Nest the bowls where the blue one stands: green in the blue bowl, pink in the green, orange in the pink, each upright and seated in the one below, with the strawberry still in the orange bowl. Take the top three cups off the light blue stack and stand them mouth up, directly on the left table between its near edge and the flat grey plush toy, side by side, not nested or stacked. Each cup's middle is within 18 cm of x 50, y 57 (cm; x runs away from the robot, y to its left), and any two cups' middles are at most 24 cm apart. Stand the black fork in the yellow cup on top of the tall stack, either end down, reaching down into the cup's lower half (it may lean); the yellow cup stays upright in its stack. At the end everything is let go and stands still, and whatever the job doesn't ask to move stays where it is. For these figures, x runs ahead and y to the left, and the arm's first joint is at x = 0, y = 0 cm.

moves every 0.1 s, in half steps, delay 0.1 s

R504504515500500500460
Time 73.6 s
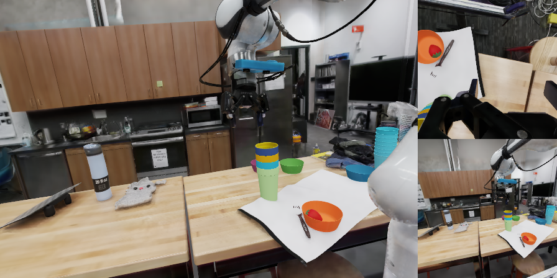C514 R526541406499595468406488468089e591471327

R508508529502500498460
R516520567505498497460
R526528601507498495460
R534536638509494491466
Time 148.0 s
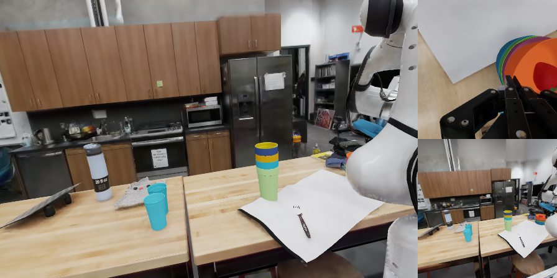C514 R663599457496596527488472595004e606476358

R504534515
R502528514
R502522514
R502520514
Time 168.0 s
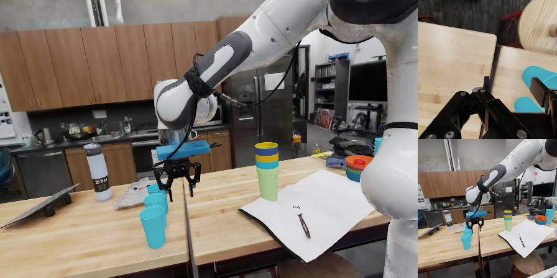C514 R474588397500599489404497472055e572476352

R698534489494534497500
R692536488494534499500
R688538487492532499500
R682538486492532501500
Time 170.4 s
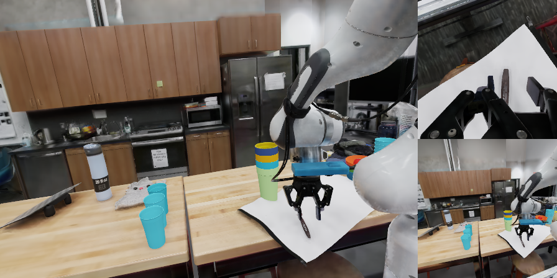C514 R566612392496597476401500514050e585473316

R498514500500500500480
R496526499500500500480
R494542497498500500482
R491554495498500500491
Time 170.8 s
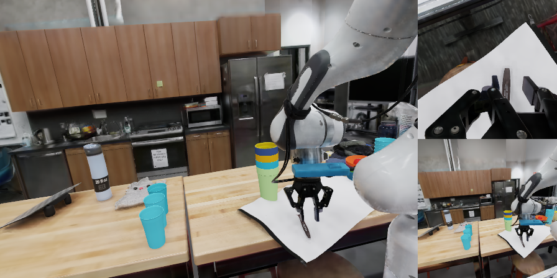C514 R567613392496597477401500514035e585473317

R489554494
R484548496
R484542496
R484536498
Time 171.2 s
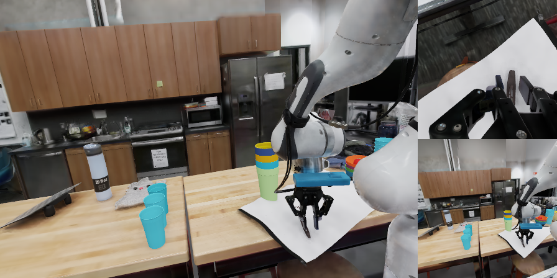C514 R567620392497597477401500514030e585472325

R484534498
R486532498
R486524498
R486516496
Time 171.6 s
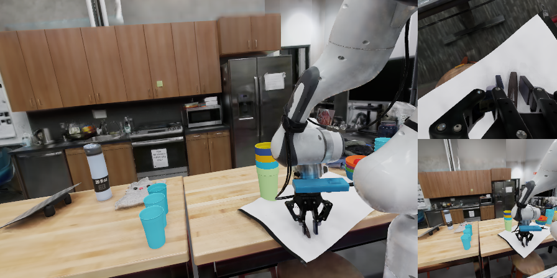C514 R567624392497597476401500514030e584472331

R486508498
R488506498
R486506498498500500470
R486506498498500500470
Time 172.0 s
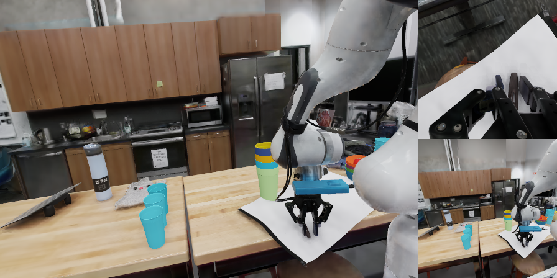C514 R567625392497597476401500513029e584472332

R488506498498500502472
R492506497498502502481
R496506497498504502490
R496504497498504502493
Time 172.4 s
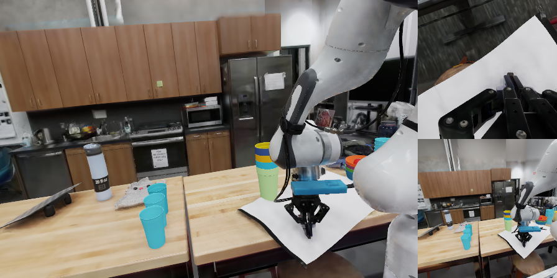C514 R566625392498597476401500512007e584472333

R496504497498504502493
R496504497498504502493
R496502497
R496502497
R496502497
R496502497
R496486497
R496468497
R496438497
R498408498
R500402500
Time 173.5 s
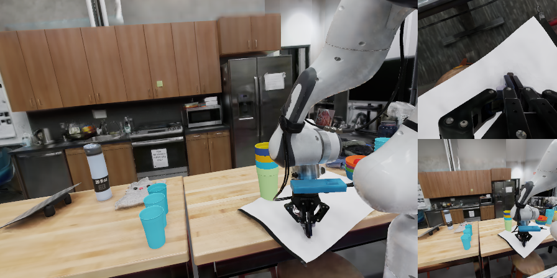C514 R565623391497597474401500513007e584472331

R502408500
R504432499
R503452494
R503468494e497510449
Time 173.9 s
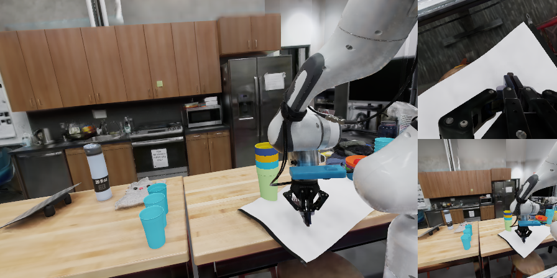C514 R565614392496597475401500513007e584473320

R503476492
R503480492
R501480492
R501480494
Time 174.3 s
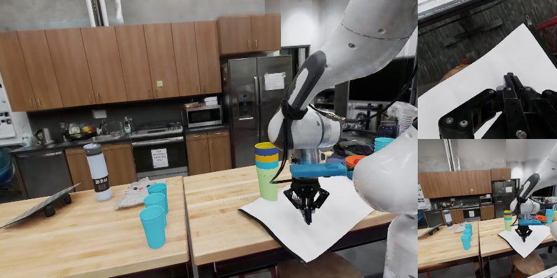C514 R565613392496597475401500513007e584473317

R500484498
R500492498
R502498498
R502504498
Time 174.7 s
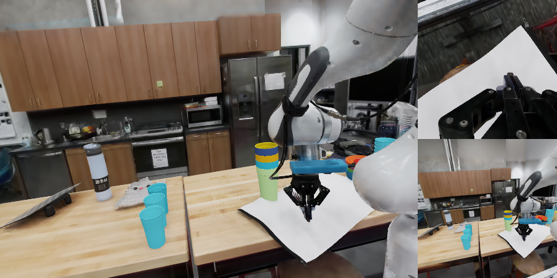C514 R565610392496597476401500514007e584474314

R502506498
R500506498
R500504500
hold
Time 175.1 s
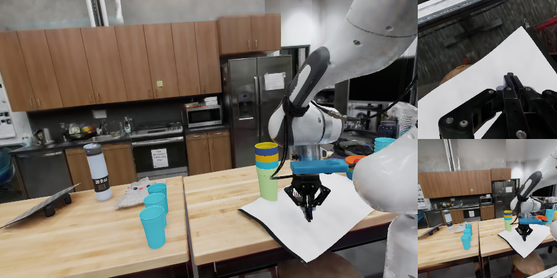C514 R565610391496597475401500514007e584474313

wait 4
R497488508
R498472516
R493430531493502505493
R493390546487506508493
R493358560469516520493
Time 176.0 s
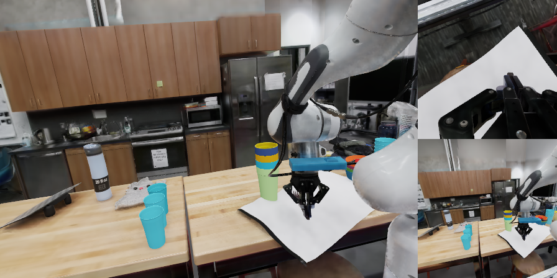C514 R564607393495596474401499515007e584474314

R496342568455522530493
R502348569444528536493
R502364571435530541493
R496382570431532544493
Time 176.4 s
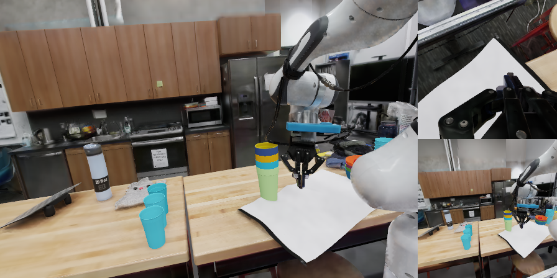C514 R563584400477588458405489528007e585473320

R492392570429532546493
R492398568427532546493
R492398568427532544493
R494394566427530542493
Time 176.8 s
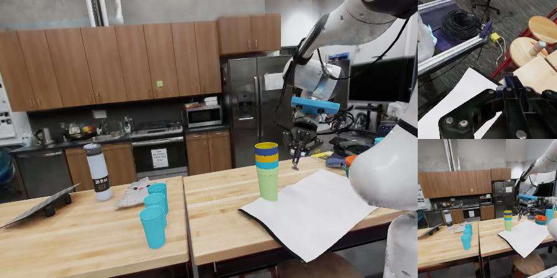C514 R561567407449561440416478549007e590472341

R497392564429530542493
R501388565429530540493
R503386565429530540493
R504380567429528540493
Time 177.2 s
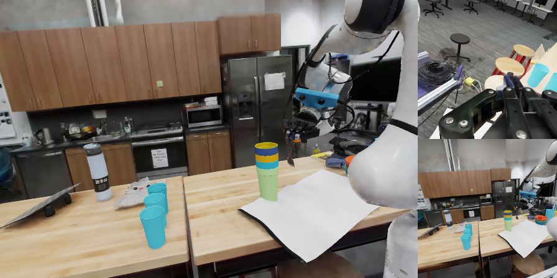C514 R558551415427524436432479570007e596475358

R504376569429528540493
R500374581434524537493
R499372591439522533493
R494394594456512522493
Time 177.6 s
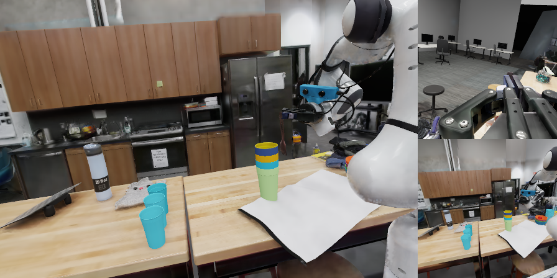C514 R557532426415486449450490586007e601479366

R492418594472502510493
R491450588484494502493
R488472585488492498493
R484496583490490497493
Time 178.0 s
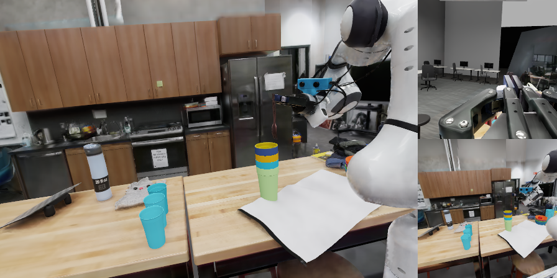C514 R556519439414473457456496590007e602481371

R482514582492490497493
R481532572493492495493
R483544560493492493493
R486566542493494493493
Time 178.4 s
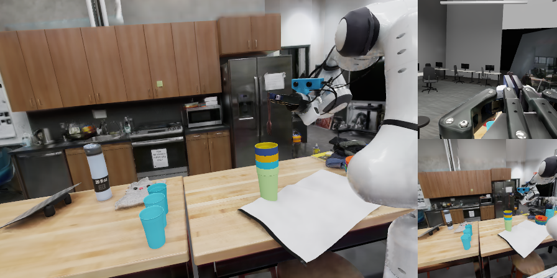C514 R554519449415471456455497589007e604485378

R488582529495494493493
R491598517495494493493
R491612507497494492493
R492618503499492490493
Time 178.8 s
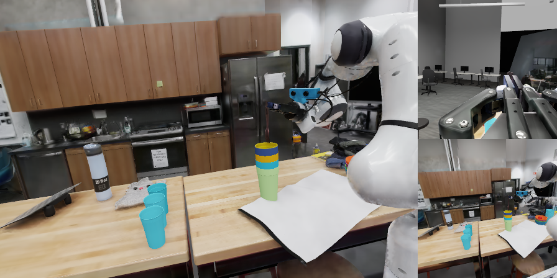C514 R554529453415469457456498590007e605490384

R492620501501492490493
R492612499501492490493
R492604499501492490493
R492588499501492490493e488538539
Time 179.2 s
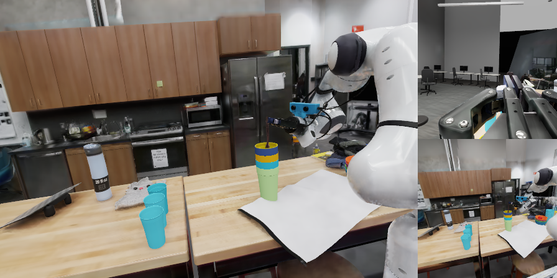C514 R554543453415468458456499590007e606496390

R492572499501490490493e487532532
R492562497502490488493
R493556495502490488493
R495552495502490488493
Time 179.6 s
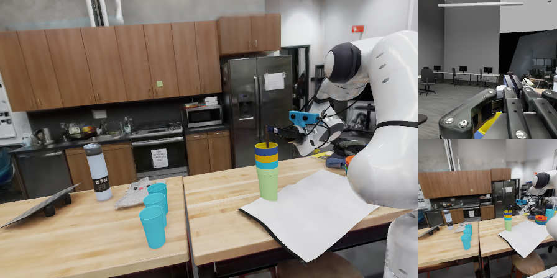C514 R553551453415468458456498590007e606500394

R497550495502492488493
R497542495500492488493
R497536493500492488493
R495530493502490488493
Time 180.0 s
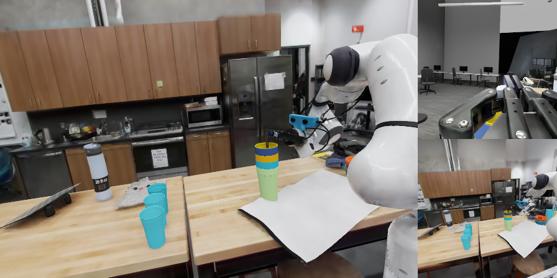C514 R553555454415468458456498590007e607502395

R495526493502490488493
R495526493502490488493
R495526491500490488493
R495522495499492490493
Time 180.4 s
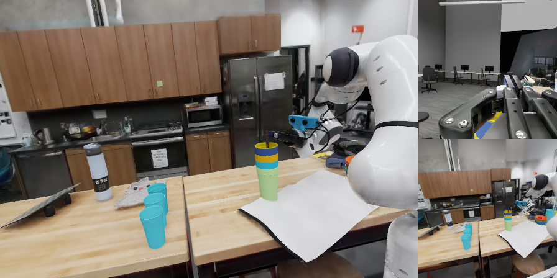C514 R553556453415469457455499589007e606502396

R496514497499496494493
R498508500
hold
hold
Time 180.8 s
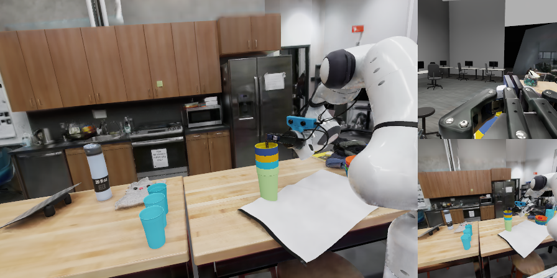C514 R552558453416472454452500588007e605503397

hold
hold
hold
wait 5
R500496500500500500538
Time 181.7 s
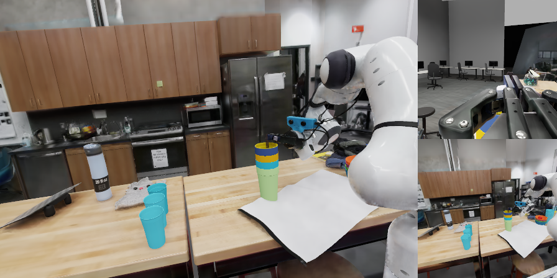C514 R553559453415472455452501588007e605503397

R500496500500500500538
R500496500500500500537
R500496500500500500528
R500496500500500500520
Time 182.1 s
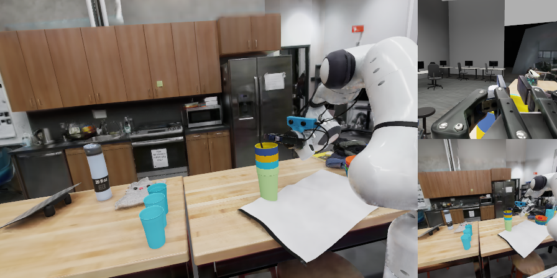C514 R553559453415472455452501588030e605503397

R500496500500500500512
hold
hold
hold
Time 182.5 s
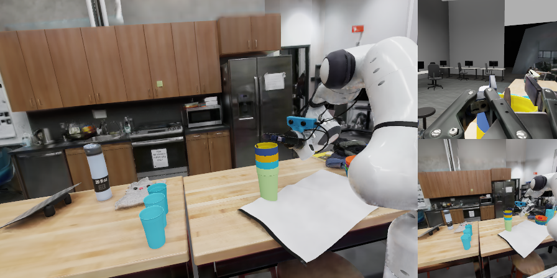C514 R553559453415472454452501588046e605503397

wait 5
R506484503
R511470506
R532436517500500500540
R549408525502500502540
R562398533502500502540
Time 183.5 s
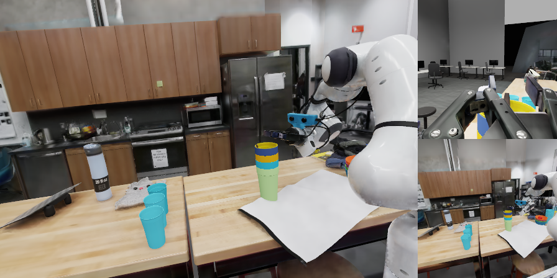C514 R555554454415473454452501588052e606502395

R567404536499502504532
R554428530499500504524
R541450524497500506516
R522474515497498506507
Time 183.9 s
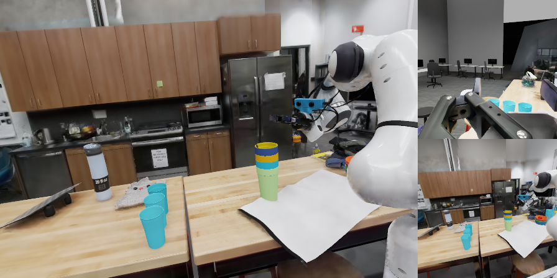C514 R564541458414475455453501588085e609499393

R509488509497498506500
R503494507499498506500
R503496505499498508500
R503496505499498508500
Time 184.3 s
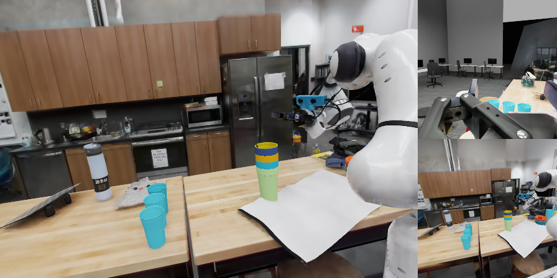C514 R566539459414475455453501588089e610499392

R503496505499498508500
R501500506
R501504506
R501506504
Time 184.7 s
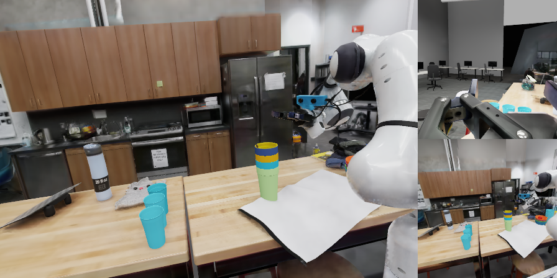C514 R566538460415473455453500588089e610500393

R500504502
hold
hold
hold
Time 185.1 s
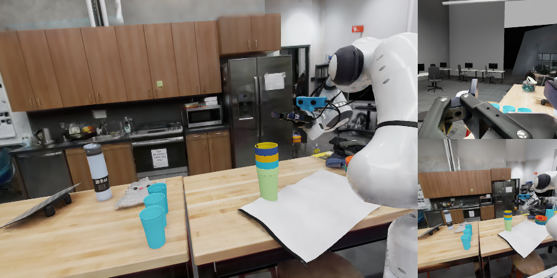C514 R566539460416471454452500588089e610501394

hold
hold
hold
hold
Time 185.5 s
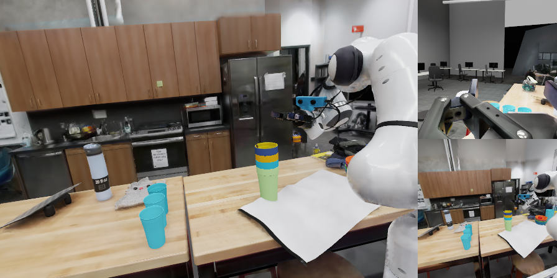C514 R566538460416472454452500588089e610501394

hold
hold
hold
hold
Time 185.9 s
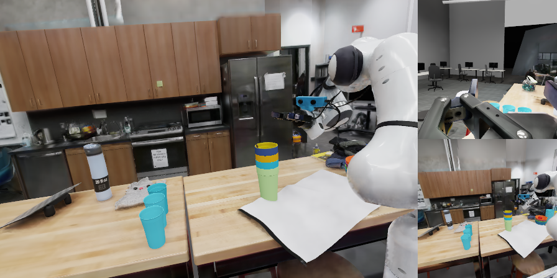C514 R566538460416472454452500588089e610501394

hold
hold
hold
hold
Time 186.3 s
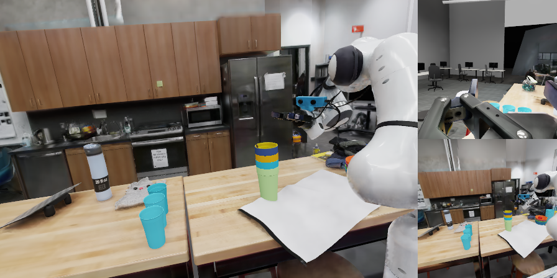C514 R566538460416472454452500588089e610501394

hold
hold
hold
hold
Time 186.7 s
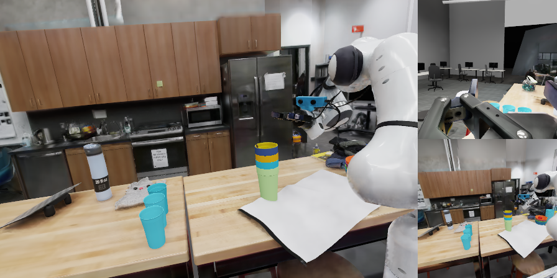C514 R566538460416472454452500588089e610501394

done
